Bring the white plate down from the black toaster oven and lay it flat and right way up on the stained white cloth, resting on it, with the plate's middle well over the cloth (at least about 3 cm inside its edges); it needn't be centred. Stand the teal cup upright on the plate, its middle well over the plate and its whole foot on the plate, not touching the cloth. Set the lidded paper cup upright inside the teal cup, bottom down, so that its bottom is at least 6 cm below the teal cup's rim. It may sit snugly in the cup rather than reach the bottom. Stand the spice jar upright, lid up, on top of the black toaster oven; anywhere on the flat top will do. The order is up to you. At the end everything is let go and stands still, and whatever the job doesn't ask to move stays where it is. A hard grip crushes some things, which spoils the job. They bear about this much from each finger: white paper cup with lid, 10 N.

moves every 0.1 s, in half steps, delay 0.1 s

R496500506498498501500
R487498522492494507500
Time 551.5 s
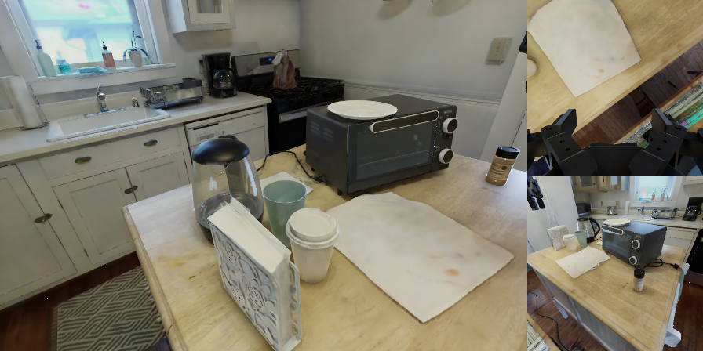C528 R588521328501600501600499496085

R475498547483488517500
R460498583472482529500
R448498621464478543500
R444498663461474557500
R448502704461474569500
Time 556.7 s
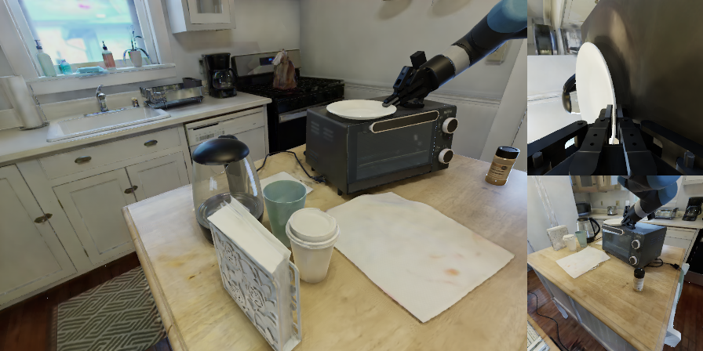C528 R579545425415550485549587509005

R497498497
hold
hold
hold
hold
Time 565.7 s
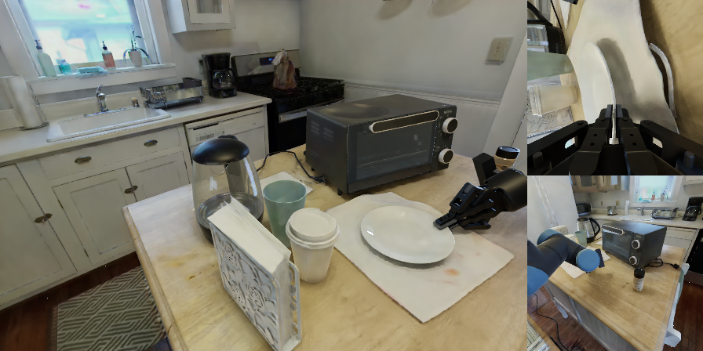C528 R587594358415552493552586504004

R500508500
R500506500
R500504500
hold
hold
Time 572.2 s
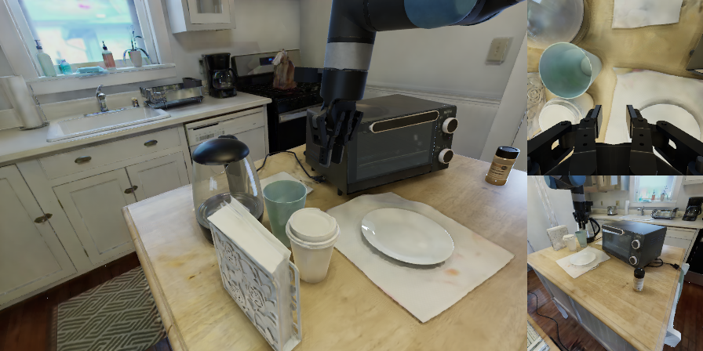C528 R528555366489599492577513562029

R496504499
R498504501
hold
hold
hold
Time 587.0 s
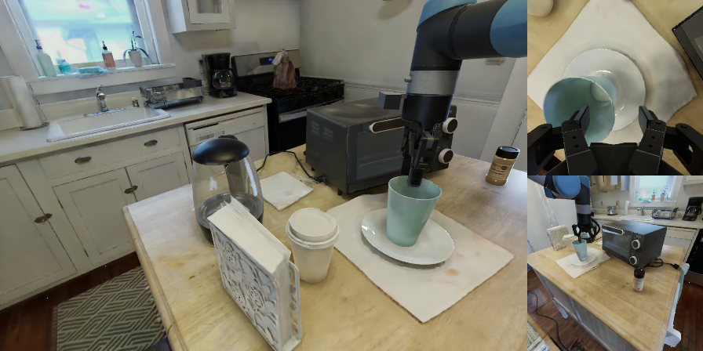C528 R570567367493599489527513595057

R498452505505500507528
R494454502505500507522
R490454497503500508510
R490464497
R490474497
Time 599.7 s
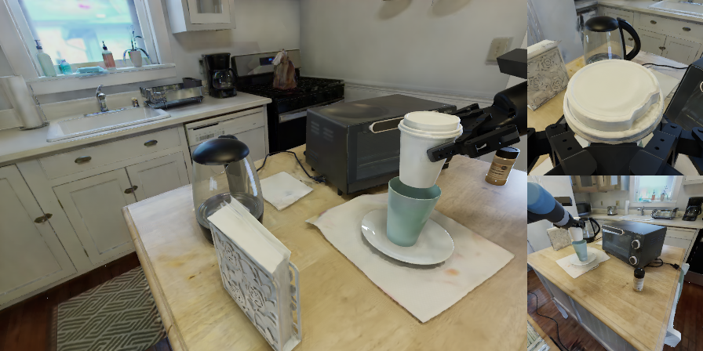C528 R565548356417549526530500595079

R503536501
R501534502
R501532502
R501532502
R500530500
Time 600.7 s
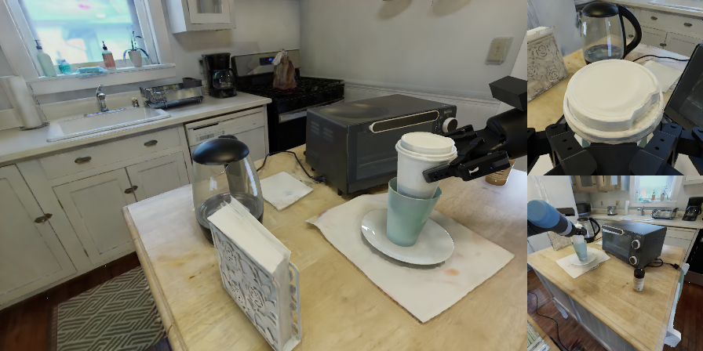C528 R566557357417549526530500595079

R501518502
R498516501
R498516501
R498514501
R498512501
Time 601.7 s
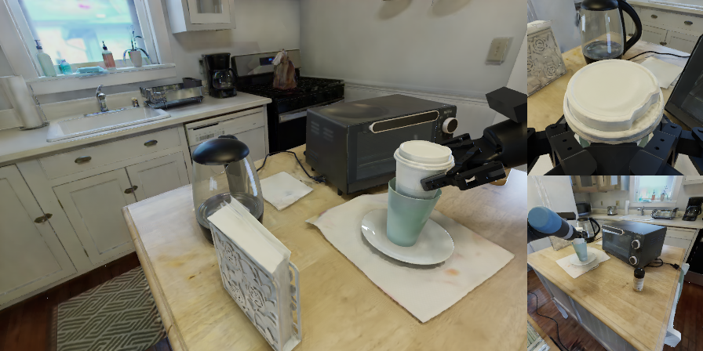C528 R566561357417549526530500595079

R498510501
R498510501
R499510498
R499510498
R499510498
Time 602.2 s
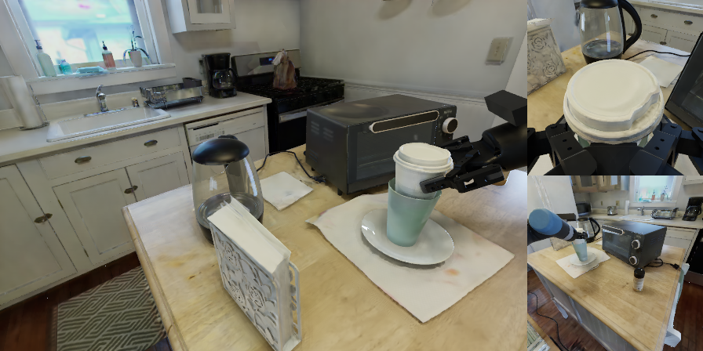C528 R566562357417549526530500595079

R498508501
R498506501
R498504501
hold
hold
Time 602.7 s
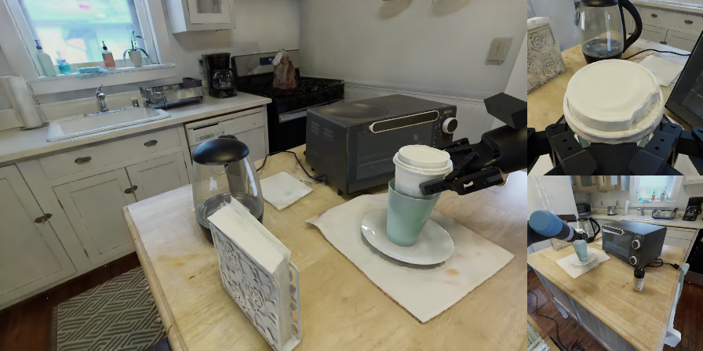C528 R566563357417549526530500595079

hold
R500502500499500498506
R500502500499500498506
R500500500499500498506
R501500502502500499506
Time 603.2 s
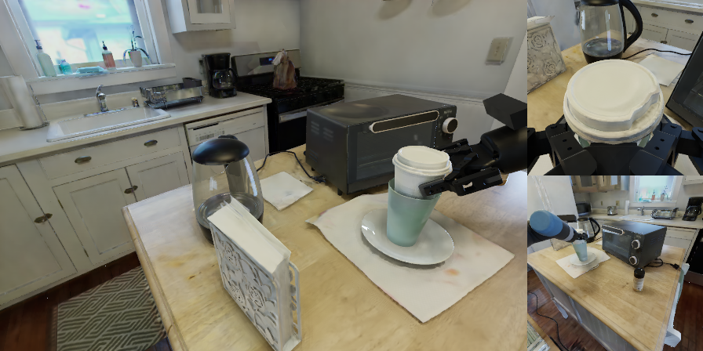C528 R566563357417549526530500595082

hold
hold
hold
hold
hold
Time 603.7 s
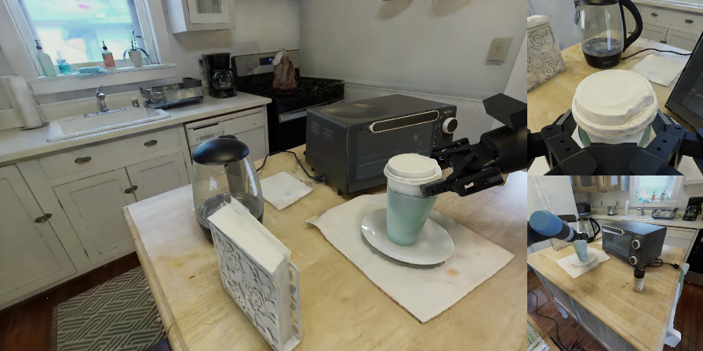C528 R566563357417549526530499595085

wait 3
R505502496496500489500
R509502495492500477500
R514504493486500462500
R517504494484500450500
R519506493482500443500
R521508493482500438500
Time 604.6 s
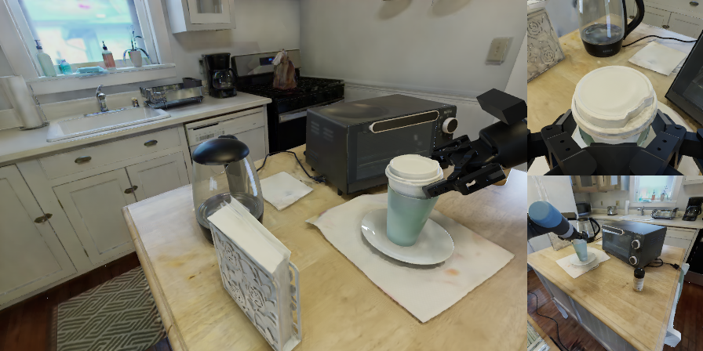C528 R567564356426563523530500595085

R521508493481500437500
R521508493481500437500
R523506494481500437500
R525506493481500437500
R529500492484500444500
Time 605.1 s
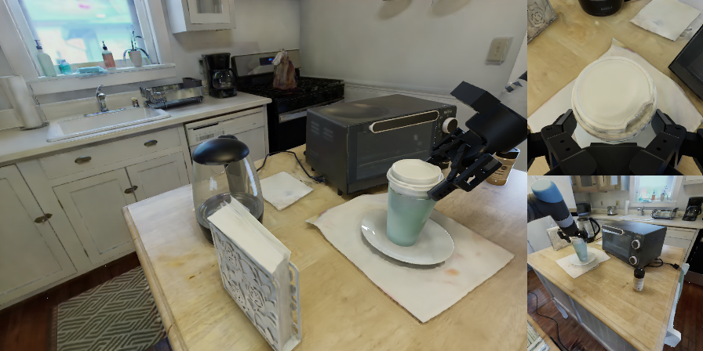C528 R570566355451586515530501596085

R535496490486500450500
R533484490490500465500
R531474491494500477500
R526464495498506490500
R523458500502510499500
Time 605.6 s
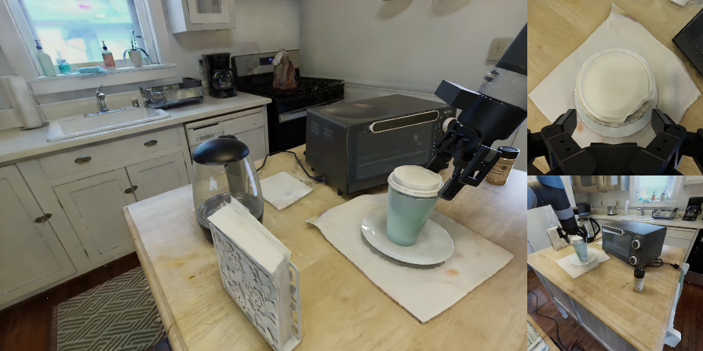C528 R575565354469595509530501595085

R523456505507518508500
R523456511509526514500
R524456513511530517500
R524458515512534521500
R524458515512534521500
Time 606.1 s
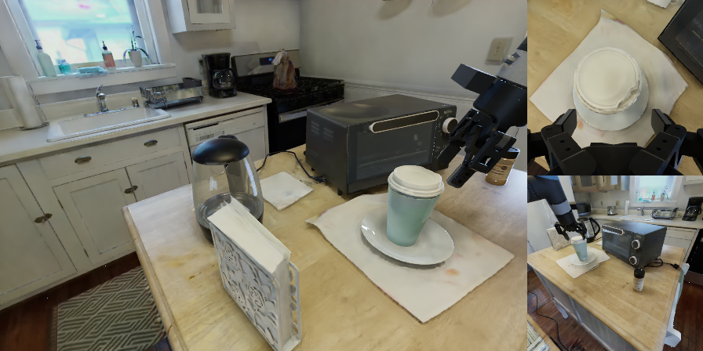C528 R579559355465592516540499591085

R522460513512534521500
R516470509510526516500
R511480507508518510500
R506488504504510505500
R503492501
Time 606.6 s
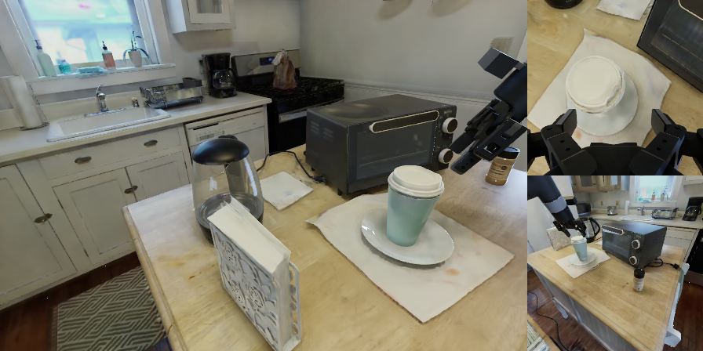C528 R581554357460588526553499585085

R502496499
hold
hold
hold
hold
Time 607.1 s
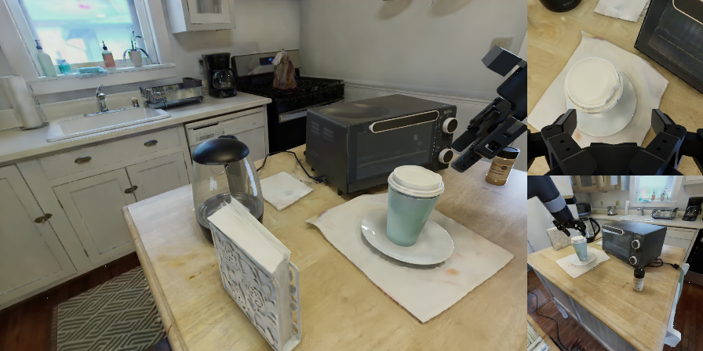C528 R581554357460588527554499584085

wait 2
R512502515
R546506556498502501500
R599512615499506503500
R669522675500510506500
R652520656500508506500
R714534680503512508500
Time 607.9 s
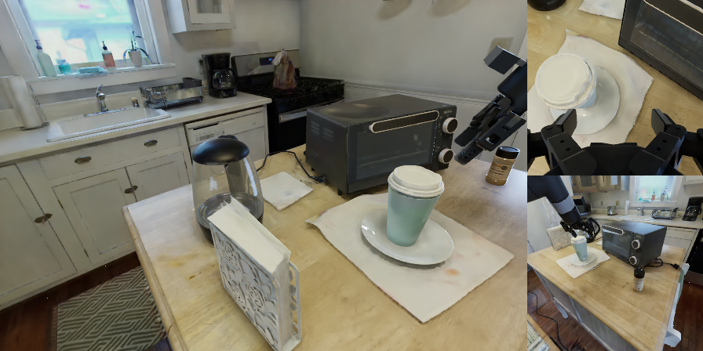C528 R594555371460587527556500583085

R667528633502510506500
R730544649505512509500
R682536609505510507500
R740552618505512509500
R686542586505510507500
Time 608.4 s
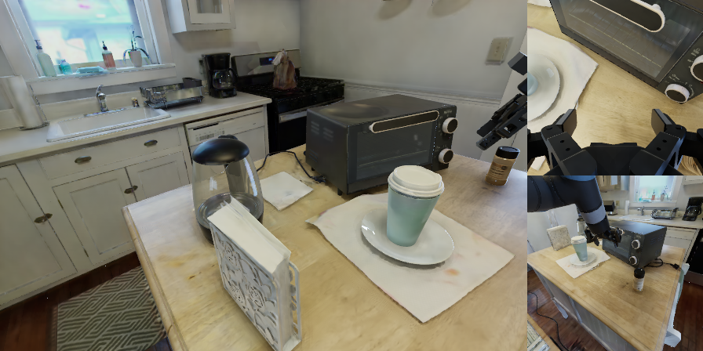C528 R623561391458585531561501580085

R729554586507512508500
R736558572509512507500
R689548553506510506500
R658542539506508504500
R602528523505504502500
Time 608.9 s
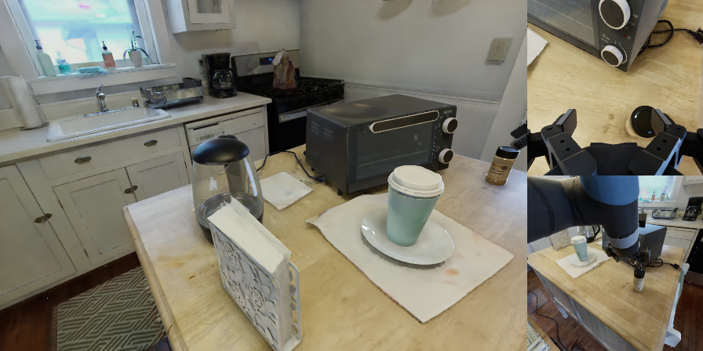C528 R654568402457583536565500576085

R562518514
R535510509
R517506507
R510502505
R505502502
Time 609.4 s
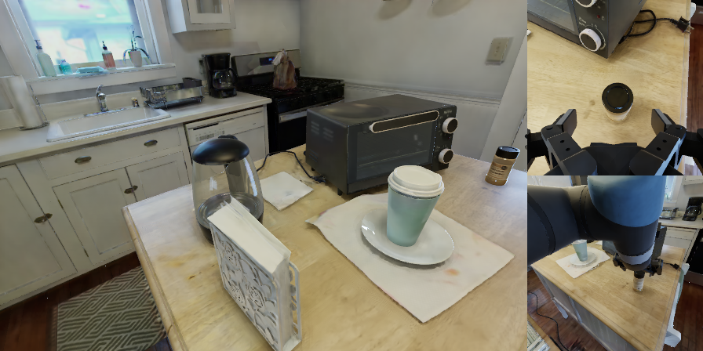C528 R662570404457582538566500575085

R501500502
hold
hold
hold
R496510501500500500480
R495520504498500501480
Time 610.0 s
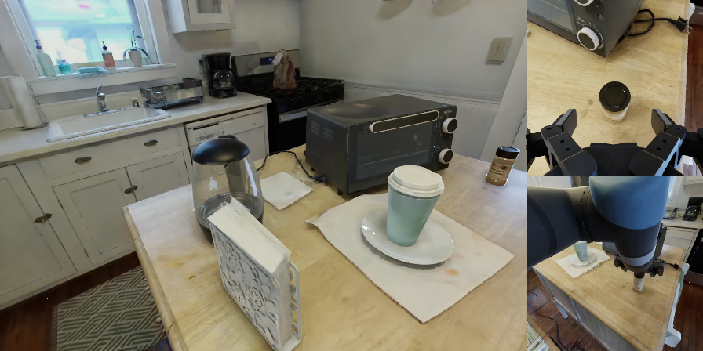C528 R663571404457582538566499575085

R492530507498500501480
R490538508
R486540509498500501489
R484542510
R481542511
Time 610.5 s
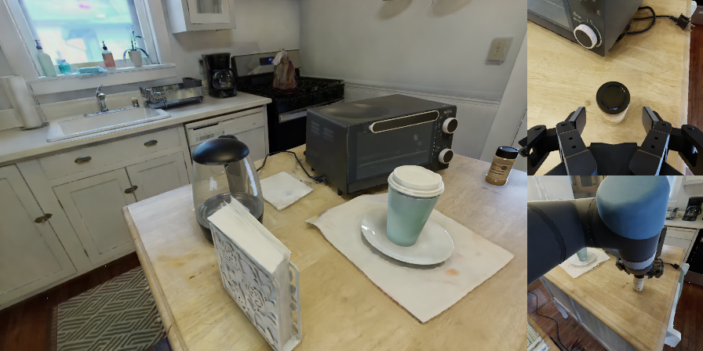C528 R662575406457582538566500575065

R479542512
R479542512
R479540512
R484532508
R484530508
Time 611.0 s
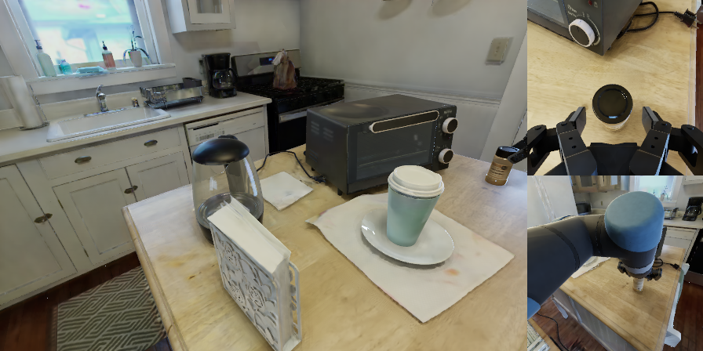C528 R659580408457582538566500575065

R484530508
R486526507
R486528507
R485526505
R485526505
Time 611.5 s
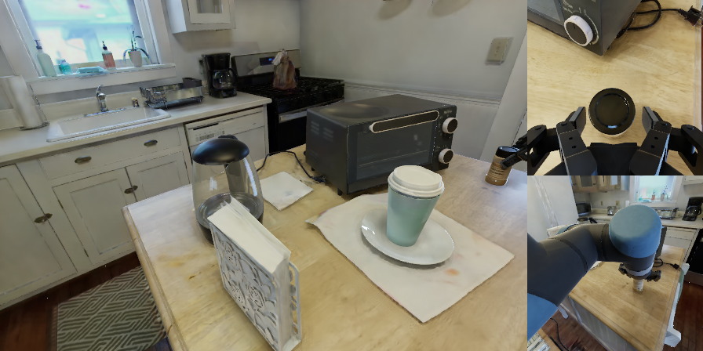C528 R657584410457582538566500575065

R487522505
R490516502500500500460
R494512500500500500460
R495508498500500500460
R497506497
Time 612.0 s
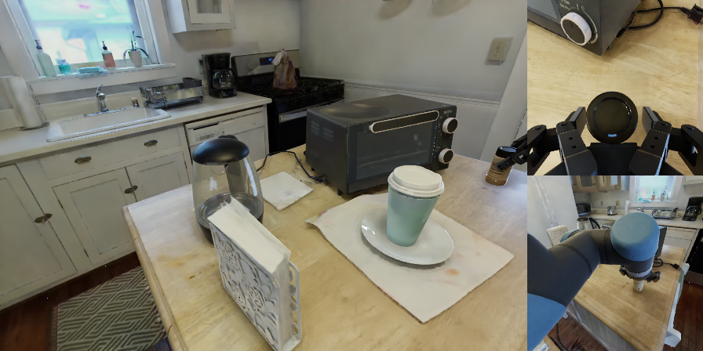C528 R656586411457582538566499575055

R497506497498500501460
R497504497498500501460
R497504497498500501460
R497504497498500501460
R497504497
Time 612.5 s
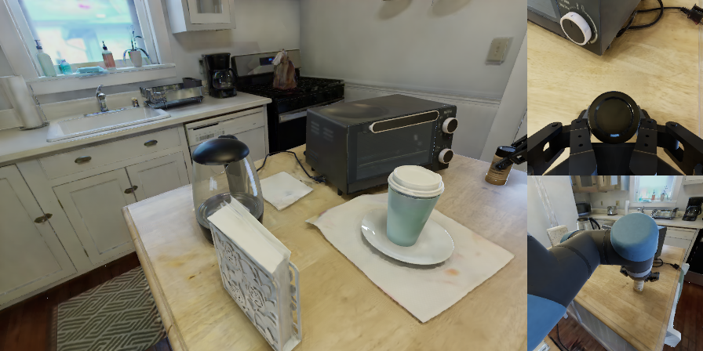C528 R656586411457582539566499575043

R497504497
R497504497
R497504497
R497496497
R499488496
R499480496
R499472496
R499466498
R500462500
R503468501
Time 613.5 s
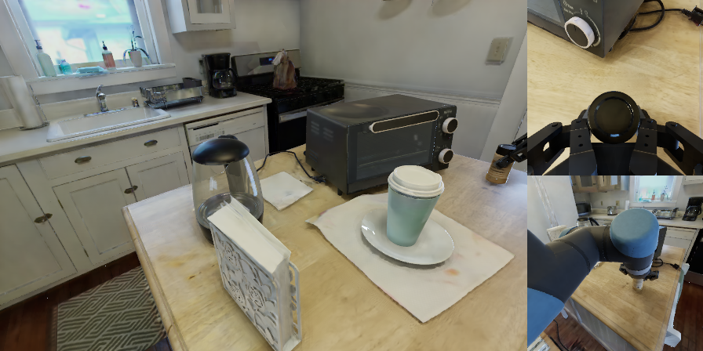C528 R655584410456582538566500575043

R503474501
R503482501
R503486501
R503490501
R503492503
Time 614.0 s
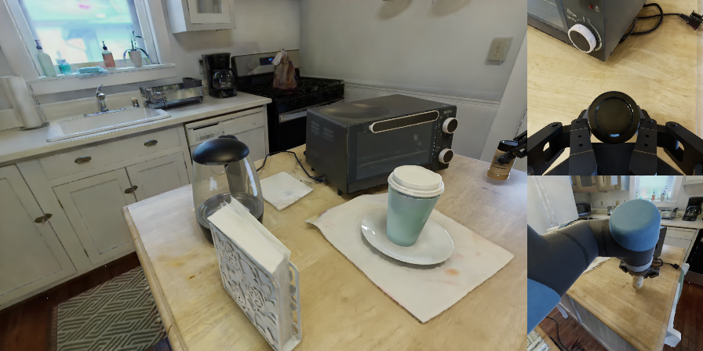C528 R655581410456582538566501575043

R503492503
R503494501
hold
hold
hold
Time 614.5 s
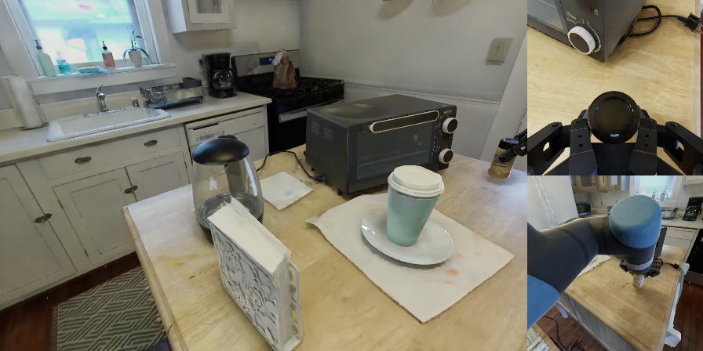C528 R656580410457582538566500575043

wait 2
R498484513
R491430546
R473354584
R450274614
R452298596
R431260593
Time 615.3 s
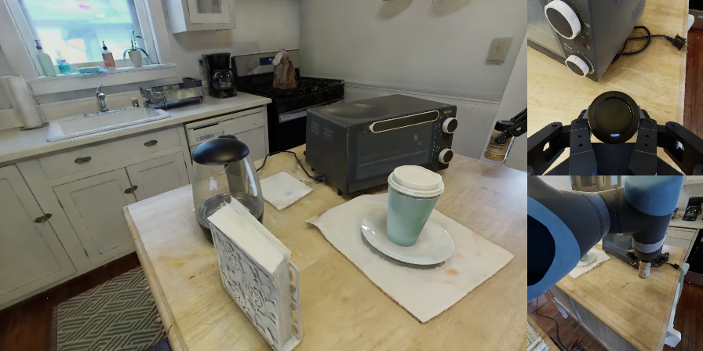C528 R653562421457582538566500575043

R421254575
R434306553
R439336537
R459394521
R474436511
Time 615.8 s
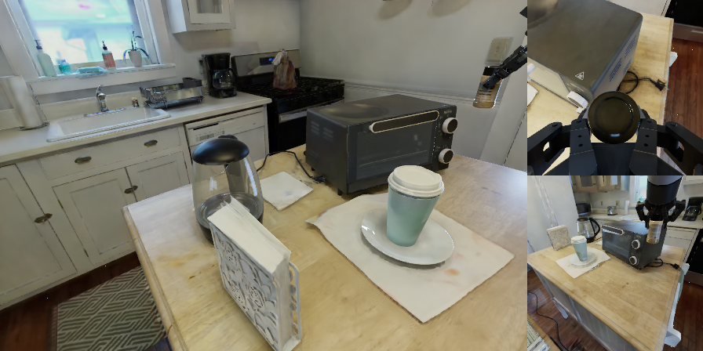C528 R643533430457582538566500575043

R485466505
R492482503
R496492501
R498496501
hold
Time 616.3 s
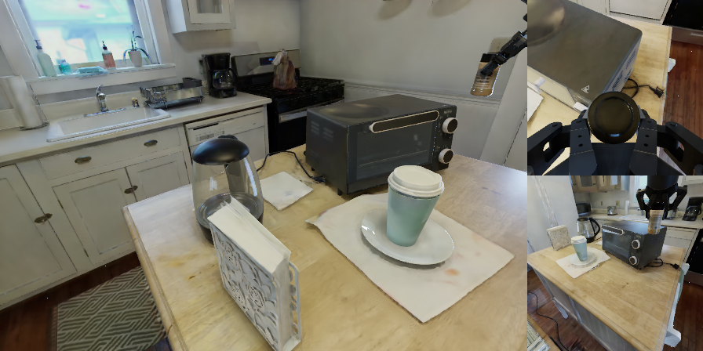C528 R642528430457582538566500575043

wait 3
R460504514
R369504543
R274504564
R293504557
R292504549
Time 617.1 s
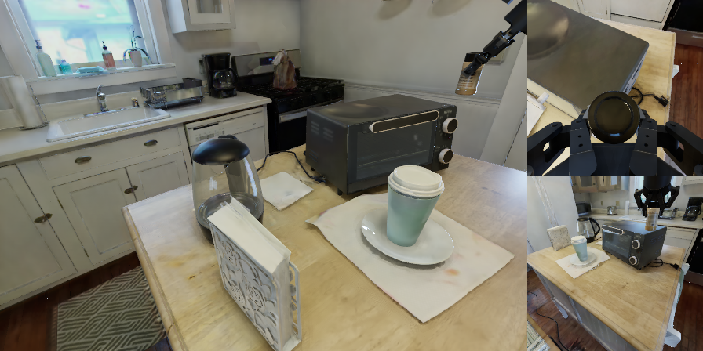C528 R625528436457582538566500575043

R356504531
R407504519
R448504510
R475506507
R491506503
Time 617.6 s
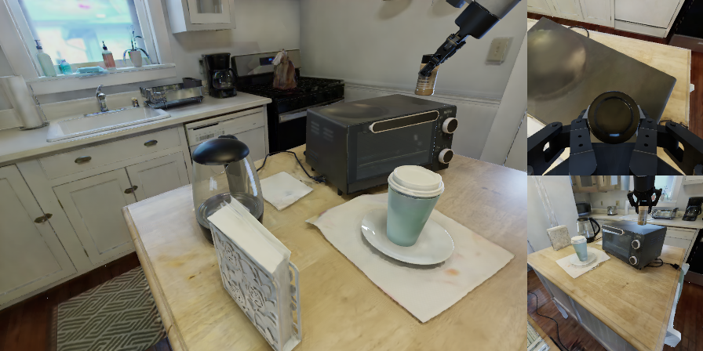C528 R607528439457582538566500575043

R501504502
R509504501
R511502500
R510500498
R510500498
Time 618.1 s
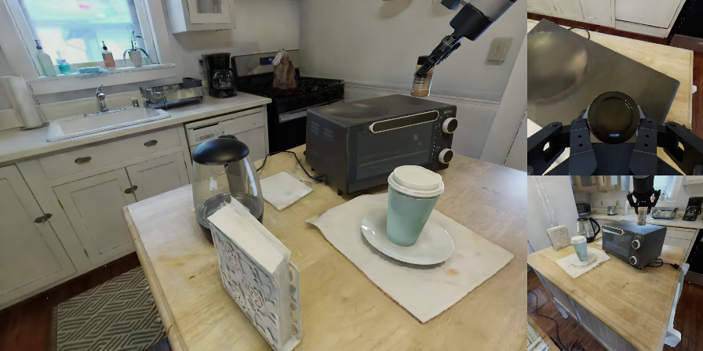C528 R606529440457582538566500575043

R506498498
hold
hold
hold
hold
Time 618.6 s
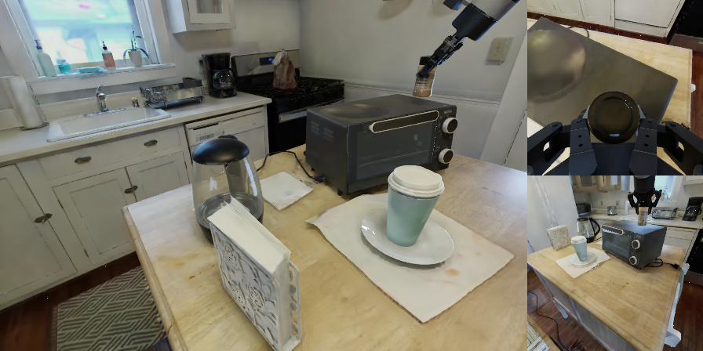C528 R607528440457582538566500575043

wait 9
R501506502
R503510501
R503514501
R502516499
R503518501
R501520502
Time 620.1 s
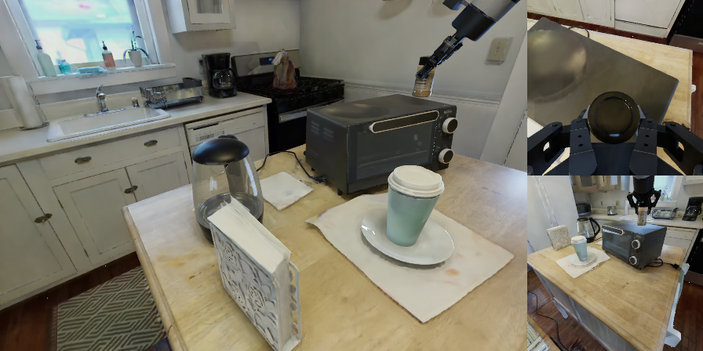C528 R607529439457582538566500575043

R501520502
R501518502
R503518501
R503518501
R503516501
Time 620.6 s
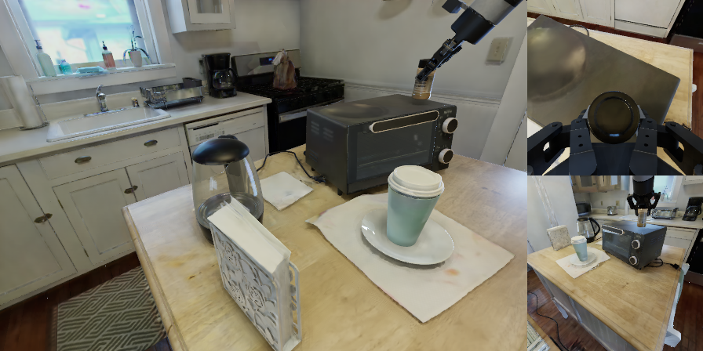C528 R607531439457582538566500575043

R503516501
R503516501
R501516502
R501516502
R503516501
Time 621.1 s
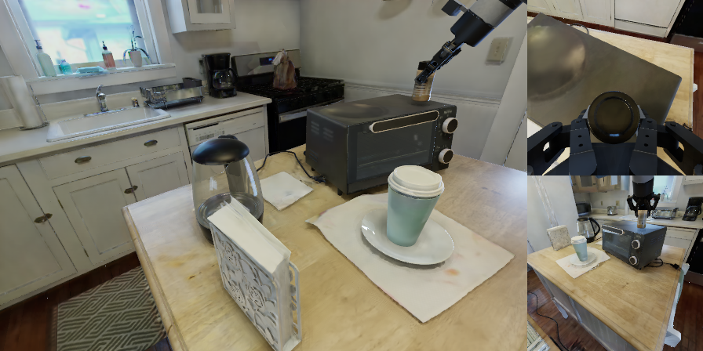C528 R607532439457582538566500575043

R503516501
R503516501
R503516501
R501514502
R501512502
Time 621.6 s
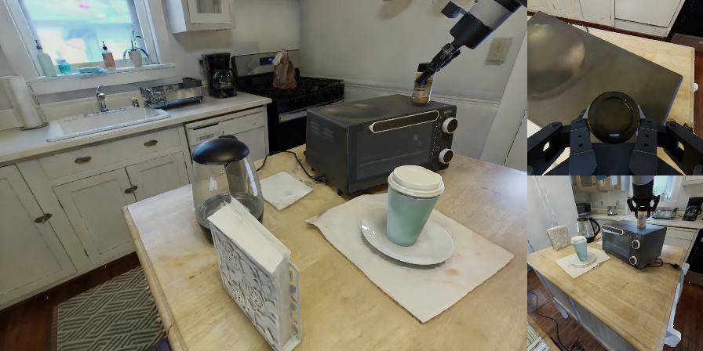C528 R607533439457582538566500575043

R503510501
R503508501
R503508501
R503508501
R501506502
R503504501
